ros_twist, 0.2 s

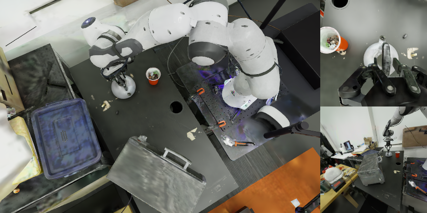R 498 -357 138, -4 36 -93, 100 9 -1, 43. Camera 537 122 1187, -13 -23 -97, -87 50 0

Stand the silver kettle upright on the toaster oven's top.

twist: {linear: {x: -0.001, y: 0.011, z: -0.027}, angular: {x: 0.00, y: 0.01, z: 0.02}}
gripper: {position: 0.044}
